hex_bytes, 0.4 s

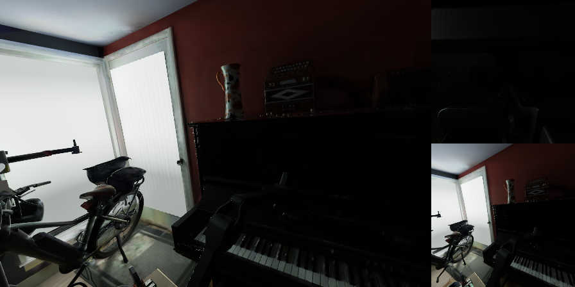R 291 477 742, 40 61 69, 86 1 -51, 0. Camera 630, -2 20 98, 99 10 0

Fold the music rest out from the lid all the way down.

7AD7EF7768058057FBFFF
